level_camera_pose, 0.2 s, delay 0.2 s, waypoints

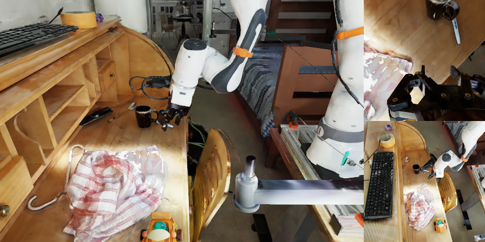R -44 458 787, -25 94 21, 72 3 69, 64. Camera 532, 0 48 87, 100 0 0
R489614447475594521572503569064

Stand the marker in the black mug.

R488616468468592523560501580059
